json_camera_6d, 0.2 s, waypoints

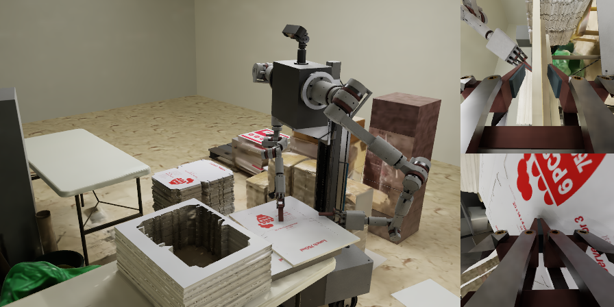R 229 292 1881, -1 94 -35, 0 35 94, 0. L 419 300 1916, -99 -3 13, 1 94 34, 38. Camera 973, 0 -94 -34
{"right": {"position": [0.229, 0.292, 1.881], "rotation": [-1.000, -0.010, 0.003, -0.001, 0.349, 0.937], "gripper": 0.000}, "left": {"position": [0.419, 0.300, 1.916], "rotation": [0.137, -0.338, 0.931, 0.015, 0.941, 0.339], "gripper": 0.038}}

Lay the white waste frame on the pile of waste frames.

{"right": {"position": [0.229, 0.295, 1.883], "rotation": [-1.000, -0.012, -0.001, -0.005, 0.341, 0.940], "gripper": 0.000}, "left": {"position": [0.410, 0.298, 1.917], "rotation": [0.136, -0.338, 0.931, 0.008, 0.940, 0.340], "gripper": 0.000}}
